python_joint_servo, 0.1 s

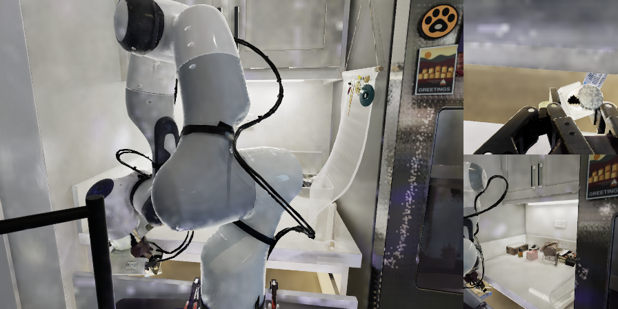R joints 34 23 8 -147 -97 153 140, 320 253 -100, 42 -16 -89, 14 98 -11, 32. Camera -408 3 414, 98 0 -21, 0 -100 0
arm.servo_j([0.586, 0.410, 0.141, -2.558, -1.684, 2.675, 2.441])
arm.gripper.move(0.032)

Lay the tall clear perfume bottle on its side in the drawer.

arm.servo_j([0.602, 0.532, 0.129, -2.479, -1.843, 2.630, 2.599])
arm.gripper.move(0.000)
